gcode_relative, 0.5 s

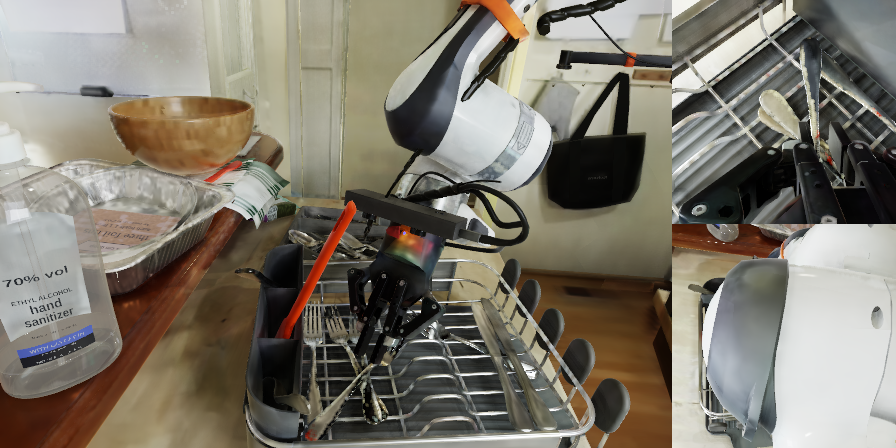R 518 212 101, 14 60 -79, 97 -24 -1, 20. Camera 405 600 472, 35 -82 -45, -92 -40 3

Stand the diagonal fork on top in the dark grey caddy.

G91 G1 X0.2 Y2.0 Z-2.3 A0.0 B0.0 C0.0 S20.1
